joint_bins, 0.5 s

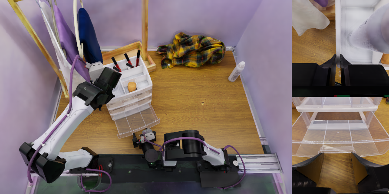R joints 88 130 38 87 67 4, 165 69 27, 93 35 -5, 36 -93 1, 65. L joints -33 70 75 -64 -35 -44, 265 229 242, 67 26 -70, 36 -93 0, 8. Camera -160 45 958, 50 -1 -87, -1 -100 0

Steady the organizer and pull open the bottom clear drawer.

128 128 128 129 128 128 226 128 128 128 128 128 128 0
